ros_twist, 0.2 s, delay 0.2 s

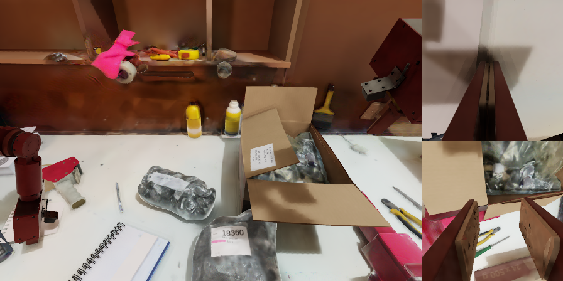R 492 -294 374, 35 -2 -94, 93 -8 35, 27. L 485 476 17, -20 26 -95, -85 -52 4, 0. Base. Camera 170 -2 535, 84 0 -54, 0 -100 1

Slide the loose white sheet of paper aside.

right_twist: {linear: {x: 0.000, y: 0.000, z: 0.000}, angular: {x: 0.00, y: 0.00, z: 0.00}}
right_gripper: {position: 0.026}
left_twist: {linear: {x: 0.094, y: 0.013, z: 0.000}, angular: {x: 0.00, y: 0.00, z: 0.00}}
left_gripper: {position: 0.000}
cmd_vel: {linear: {x: 0.000, y: 0.000}, angular: {z: 0.00}}
